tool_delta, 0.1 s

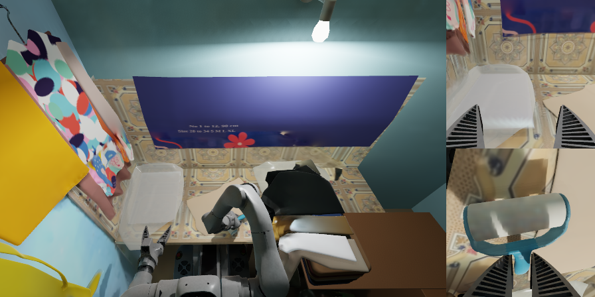R 94 1258 592, 37 81 45, -51 -22 83, 28. L -351 1107 474, -4 35 93, 100 1 4, 119. Camera 1320, 0 72 69, 100 0 0

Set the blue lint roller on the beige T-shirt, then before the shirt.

R512486507498500498489
